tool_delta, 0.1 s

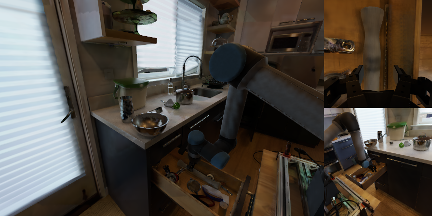R 200 606 637, 12 93 35, 63 -34 70, 49. Camera 367, 0 34 94, 100 -1 0

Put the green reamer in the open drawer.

R501501498500500500501
